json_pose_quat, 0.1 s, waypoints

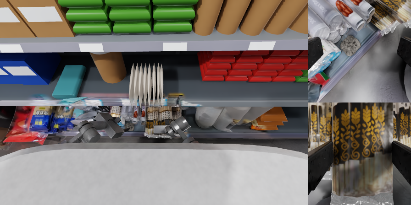R 437 -57 165, 42 0 -91, 0 -100 1, 68. L 435 235 225, 39 -35 -85, -72 -69 -4, 94. Base. Camera 62 -1 1122, 52 3 -86, 2 -100 -3
{"right": {"position": [0.437, -0.057, 0.165], "rotation": [0.003, 0.977, 0.002, 0.215], "gripper": 0.068}, "left": {"position": [0.435, 0.235, 0.225], "rotation": [0.087, 0.883, -0.383, 0.258], "gripper": 0.094}, "base": [0.000, 0.000, 0.000]}

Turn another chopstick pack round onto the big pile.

{"right": {"position": [0.436, -0.057, 0.165], "rotation": [0.003, 0.977, 0.007, 0.213], "gripper": 0.047}, "left": {"position": [0.467, 0.262, 0.212], "rotation": [0.059, 0.918, -0.282, 0.273]}}
